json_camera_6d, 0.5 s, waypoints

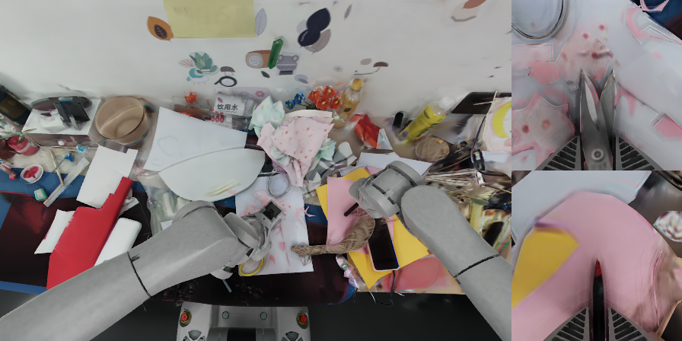R 327 88 746, 26 17 95, 61 73 -30, 13. L 16 182 710, 17 20 96, 72 65 -26, 27. Camera 743, 1 -39 -92
{"right": {"position": [0.327, 0.088, 0.746], "rotation": [0.747, -0.659, -0.086, 0.611, 0.732, -0.303], "gripper": 0.013}, "left": {"position": [0.016, 0.182, 0.710], "rotation": [0.677, -0.735, 0.035, 0.717, 0.647, -0.260], "gripper": 0.027}}

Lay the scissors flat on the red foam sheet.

{"right": {"position": [0.325, 0.084, 0.728], "rotation": [0.713, -0.698, -0.069, 0.655, 0.698, -0.289], "gripper": 0.031}, "left": {"position": [0.014, 0.178, 0.700], "rotation": [0.677, -0.735, 0.037, 0.717, 0.647, -0.260], "gripper": 0.000}}
